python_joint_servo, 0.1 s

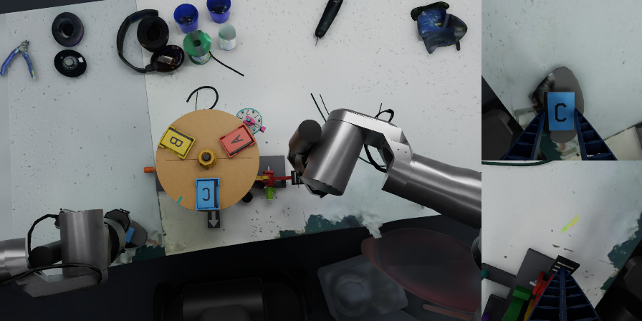R joints -53 -62 65 -106 -66 74 33, 320 -206 82, 0 2 -100, -90 -43 -1, 0. L joints -60 61 -95 -121 -134 -68 118, 235 234 31, 7 16 -98, 90 -45 -1, 39. Camera 241 -57 859, 17 -2 -99, -11 -99 0
right.servo_j([-0.921, -1.074, 1.136, -1.847, -1.149, 1.300, 0.579])
right.gripper.move(0.000)
left.servo_j([-1.046, 1.071, -1.666, -2.120, -2.346, -1.190, 2.060])
left.gripper.move(0.039)

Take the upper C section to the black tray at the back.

left.servo_j([-1.040, 1.060, -1.670, -2.102, -2.351, -1.181, 2.061])
left.gripper.move(0.033)
